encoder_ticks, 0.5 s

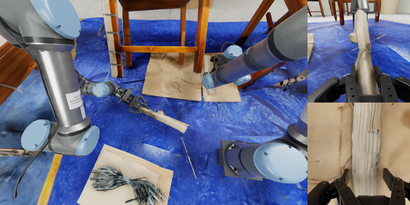R joints -67 -127 -125 -12 88 18, 518 -367 26, 10 1 -100, 7 -100 0, 68. L joints -89 -135 -139 -52 29 149, 228 69 70, -40 -87 -28, -91 42 0, 38. Camera -12 -47 812, 37 9 -92, 11 -99 -5
1283,600,629,1907,3051,2251,68,1032,517,469,1453,2382,3738,38

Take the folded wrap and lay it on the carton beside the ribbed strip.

1306,739,555,1873,3044,2253,75,1036,520,700,1109,2445,3852,0
